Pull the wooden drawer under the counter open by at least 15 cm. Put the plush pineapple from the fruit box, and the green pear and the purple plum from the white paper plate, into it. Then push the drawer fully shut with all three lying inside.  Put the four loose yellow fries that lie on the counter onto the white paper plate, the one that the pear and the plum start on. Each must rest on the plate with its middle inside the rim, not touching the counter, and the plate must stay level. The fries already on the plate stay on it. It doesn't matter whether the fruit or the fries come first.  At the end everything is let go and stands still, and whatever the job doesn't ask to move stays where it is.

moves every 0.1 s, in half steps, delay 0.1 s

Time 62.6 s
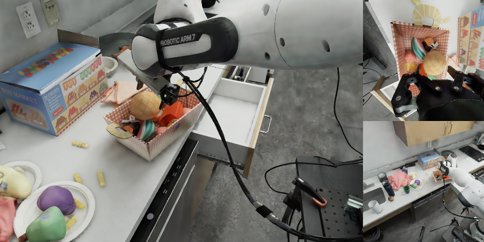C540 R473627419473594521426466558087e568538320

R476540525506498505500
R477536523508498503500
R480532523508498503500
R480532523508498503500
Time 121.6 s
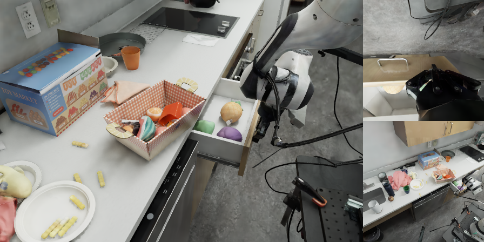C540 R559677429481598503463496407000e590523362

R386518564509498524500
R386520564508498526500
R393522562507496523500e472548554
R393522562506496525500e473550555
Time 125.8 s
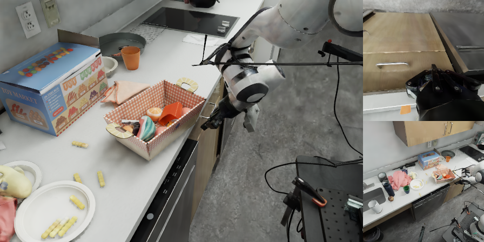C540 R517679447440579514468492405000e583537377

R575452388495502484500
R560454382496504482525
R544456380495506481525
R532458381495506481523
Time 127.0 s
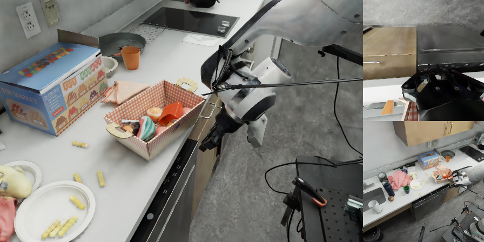C540 R512664407452587510466492406024e590521356

R499470416501506486500
R496472419500506487500
R496472419501506488500
R495472424501506488500
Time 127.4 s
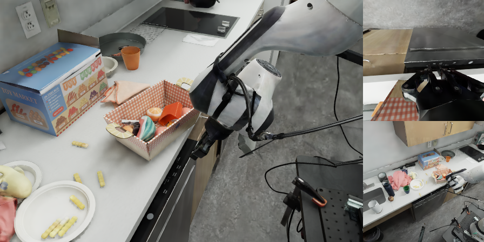C540 R505660395456589509465492407024e590520350

R495472424503506490500
R492472424503506490500
R493472427502508491500
R491474426499508492500
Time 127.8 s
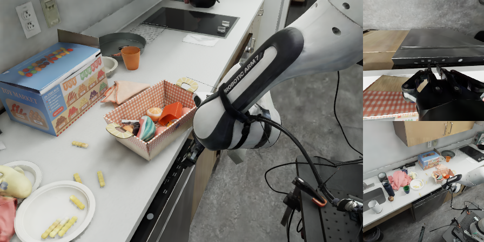C540 R497656383460591510465494406024e590519343

R489476422497508490500
R490478424497506490500
R485480424494506491500
R478480423494506491500
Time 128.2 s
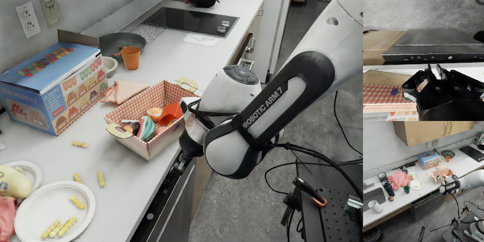C540 R491652372463592511464496407024e590518335

R476482429494508491500
R472482431497508490500
R468488433498508489500
R467492437500506487500
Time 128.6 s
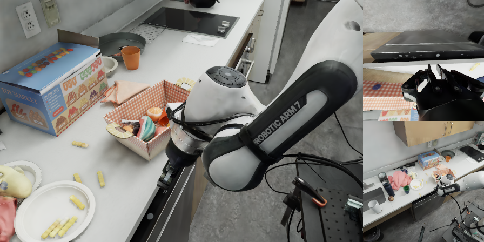C540 R484648360465593508463494407024e591518329

R464496438500508487500
R462496441501508486500
R462498444502508487500
R461498443502508487500
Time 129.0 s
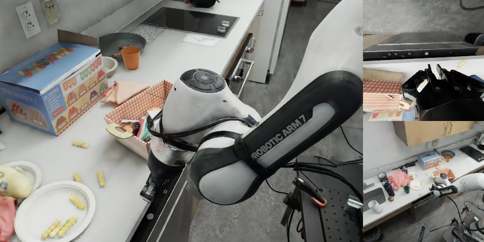C540 R476645348469595506463494407024e590519324

R459498441504508485500
R460500444504508485500
R457500445504508485500e466530469
R456502446504508485500e462532471
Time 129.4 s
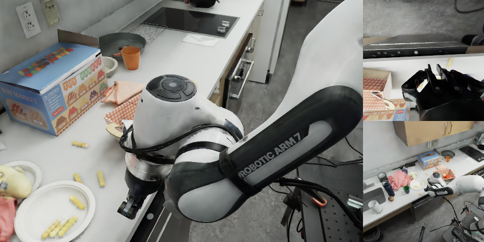C540 R468642336474596505462494408024e586522319

R459504449504508485500
R471506468504508488500
R476510479504508488500
R482512487502510487500
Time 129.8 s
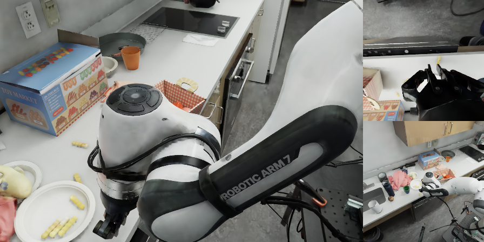C540 R461641326478598505461496408024e582527315

R484512488502510487500
R487512488504508488500
R490512490503508490500
R493512492502508491500
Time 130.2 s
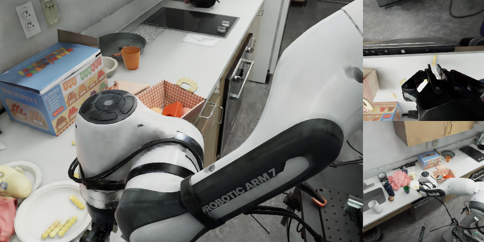C540 R458642322483598505460498408024e578530313

R495510496502508491500
R497510498502508491500
R497508498500510493500
R498508496500510493500
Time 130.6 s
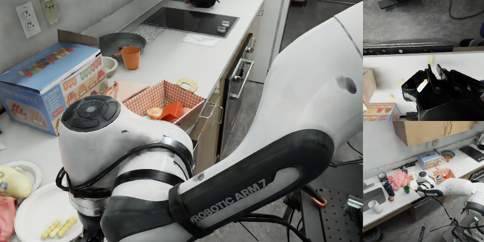C540 R456642319485599505460499408024e576532312

R502508501502508494500
R505508504501508496500
R510508507501508496500
R511508508501508496500
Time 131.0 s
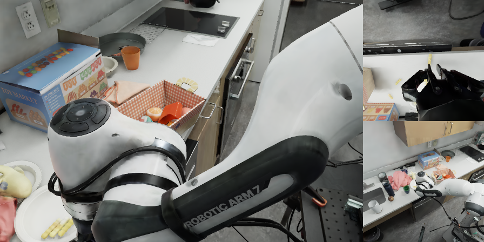C540 R454642318486599505460499408024e575534312

R513508510501508496500
R513508510501508496500
R510506510500508497500
R507504508
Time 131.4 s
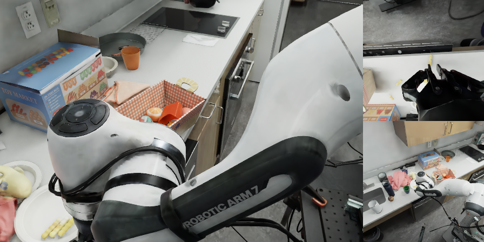C540 R455643319487599505458500409024e574534312

R505502504
R504500501
hold
hold
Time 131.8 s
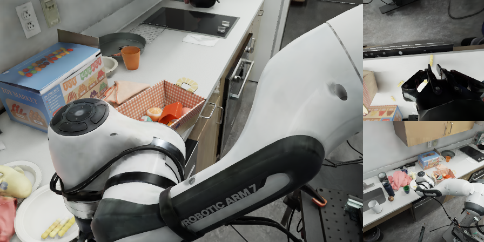C540 R455643319488599505456500410024e574534312

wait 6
R502526501501498498500
R498554499500500497500
R494566501
R488568503
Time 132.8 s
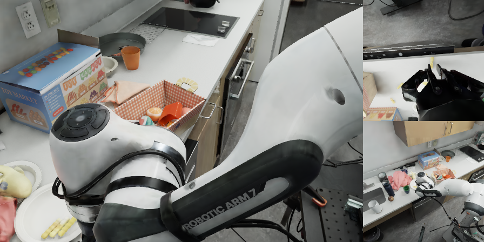C540 R457646319490599506456501410024e574535312

R481554505
R476540502
R476526499
R475518496496500505500
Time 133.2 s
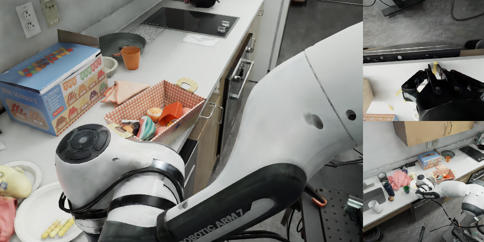C540 R458654320492599507456503410024e571538311

R477518497
R477520497
R477522497
R477520497
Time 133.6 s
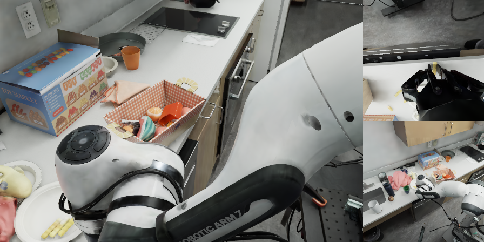C540 R458655320492599507456503410024e571538311

R474514498498498506475
R474510498498498506475
R475508496496498505477
R480508497496498505486
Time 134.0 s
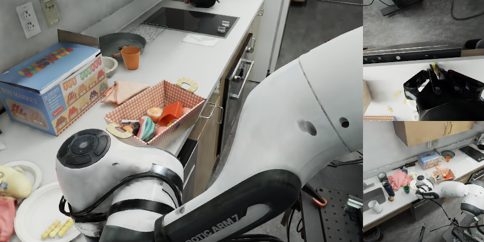C540 R457656320491599507456502410012e570539311

R486508499498498503488
R490508500499498502488
R494508501499498502488
R497508500
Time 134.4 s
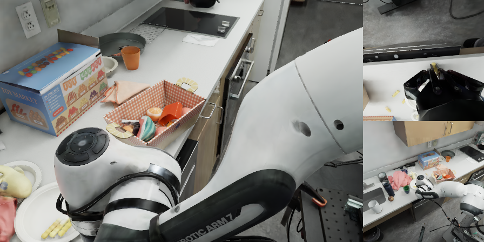C540 R455656319490599505456500410011e569540311

R500508500
R502508501
R502508501
R504466501504500498490
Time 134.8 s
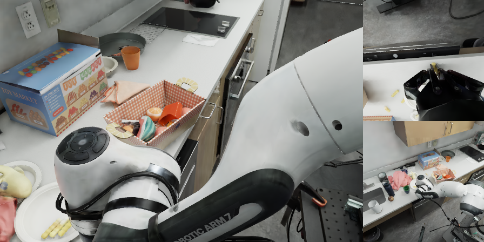C540 R454656319489599505456500410011e569540311

R507424500505502496490
R507426500505502496490
R513432502505502496490
R520448503504504495490
R524462505505504494490
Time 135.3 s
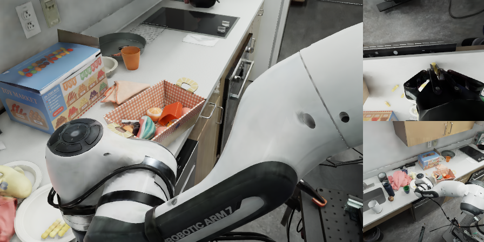C540 R452651319488599505457499410011e570539311

R525468507505504494490
R524468505505504494490
R520470503502504497490
R516476499
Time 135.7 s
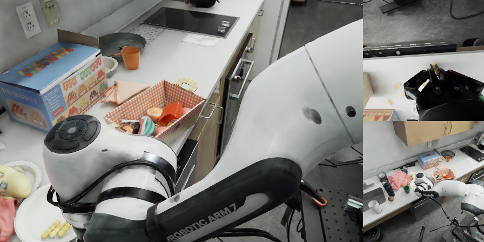C540 R454649320490599507457502410011e571538311

R513488500
R512500501
R508506503
R503508502
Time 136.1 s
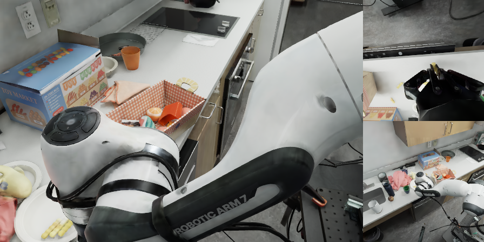C540 R455646319491599507456502410011e572536311

R497504500
R496502499
R494500498
R494500498
R493500500
R493500500
R494500501
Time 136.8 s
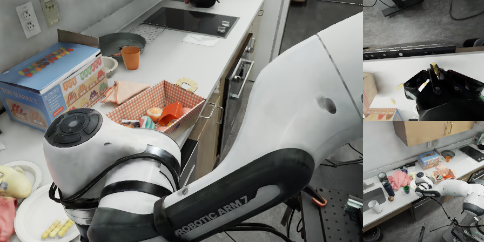C540 R456647319491599507456502410011e572536311

hold
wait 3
R477498520
R456496542500498503490
R442494554
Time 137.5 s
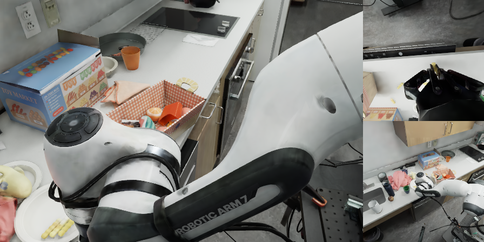C540 R455646320490599507455502411011e572537311

R428496566
R420502565499494502490
R423508555498494499490
R421514551496494499490
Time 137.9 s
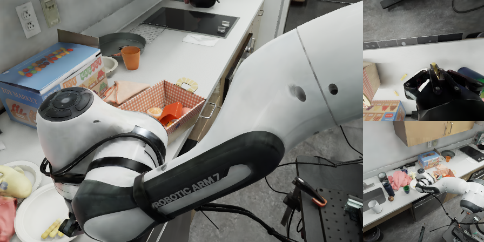C540 R447643331487599509455502411011e568540315

R420516549496492499490
R425518543496492499490
R422522546494492501490
R419526547494492501490
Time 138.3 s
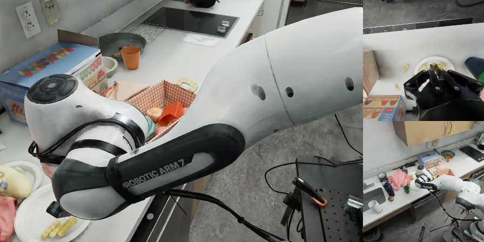C540 R437644340485598509456502410011e562547319

R423528542494492501490
R426530542494492501490
R431530535494492501490
R438530528493492500490
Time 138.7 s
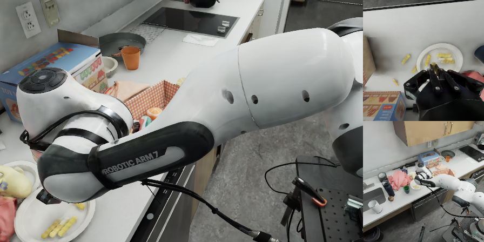C540 R428646349482598509457501410011e556556325

R446528522493492500490
R454524515493492500490
R468528503493492500490
R478530493494492498490
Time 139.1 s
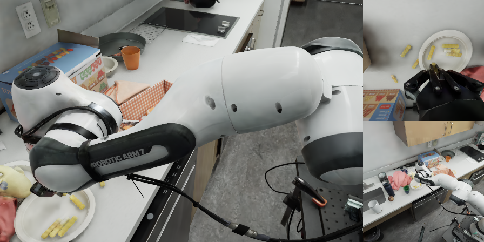C540 R421648354481598509458500409011e551564330

R487532488494494498490
R492530484492494497490
R495530486492494497490
R496530489492494497490
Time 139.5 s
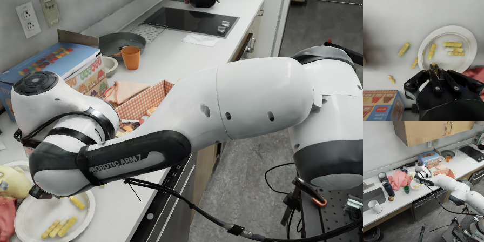C540 R420651354480598508459500409011e550568331

R494526491494494498490
R494520491494496498514
R494516491494496498513
R494514491494496498513
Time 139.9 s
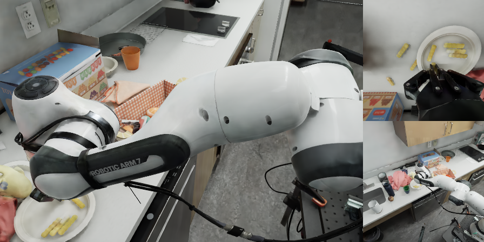C540 R420653354481598508459500409014e550570331

R496514492494496498506
R496512492494496498500
R498510493494496498500
R498506496
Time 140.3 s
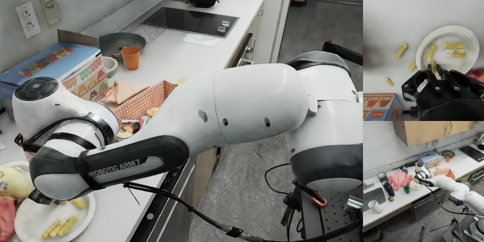C540 R420654354481598507460499408024e549571332

R500502497
hold
hold
hold
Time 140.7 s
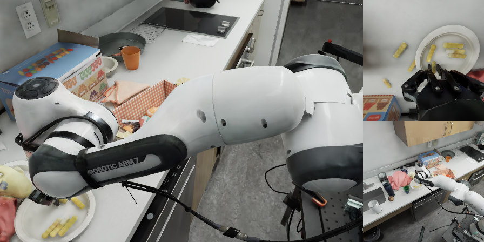C540 R419655354481598505461497408024e549572333

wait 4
R506466509
R509432522502500501500
R511422548502498504507
R516422572501498506507
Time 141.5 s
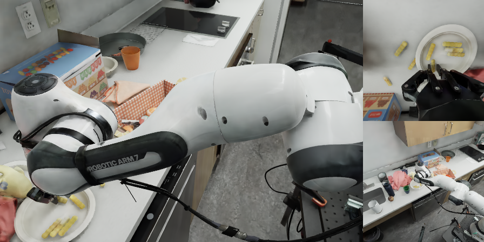C540 R418651354480598505461497408025e549571333

R520444576502498504506
R523466583
R520480586502498504500
R518488576
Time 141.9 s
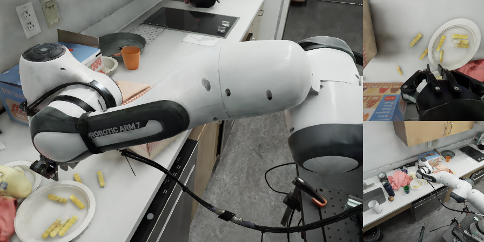C540 R419643366478597506463497407031e551566337

R514492581501498506500
R511490584501500508500
R509490577501500508500
R511494578501498508500
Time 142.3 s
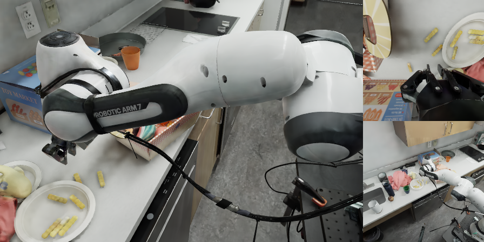C540 R421642379476597506463497407031e551566341

R512494577501498508500
R511496571501498508500
R509496547500500507500
R508498536500498507500
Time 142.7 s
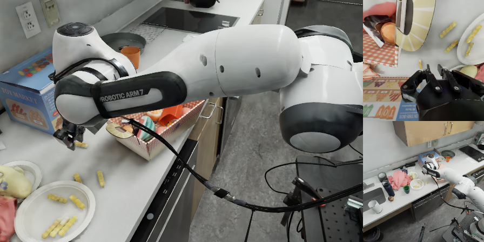C540 R422642391474596507464497407031e551566346

R505500529500498507500
R507502528500498507500
R508500526501500506500
R509500524
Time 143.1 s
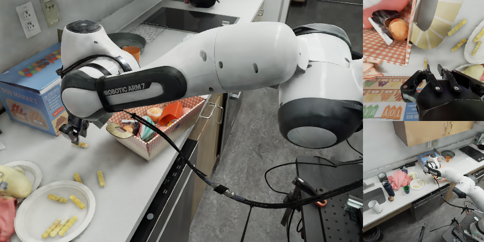C540 R423643396473596507465497406031e552566348

R507498520
R507498518501500506500
R504498518500500507500
R505500519500500507500
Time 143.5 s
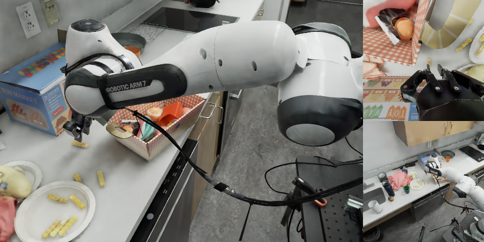C540 R424644400472596507465497406031e552566349

R505498514
R506496509
R503494502
R503492500
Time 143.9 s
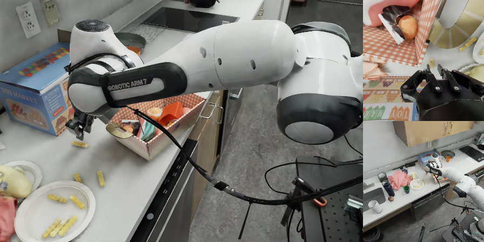C540 R424645402471595507465496406031e552566350

R502492497
R504492498
R506494499
R508498499
